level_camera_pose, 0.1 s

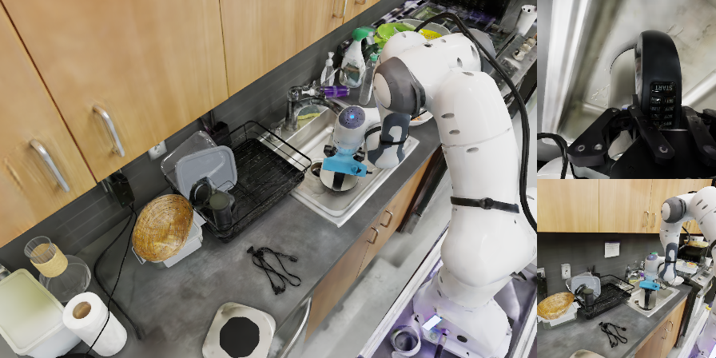R 263 995 938, 10 92 38, -96 0 27, 41. Camera 1052, 0 76 65, 100 0 0
R566749485510592538404500527041

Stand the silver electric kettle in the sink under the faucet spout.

R567755482511593536404500528010
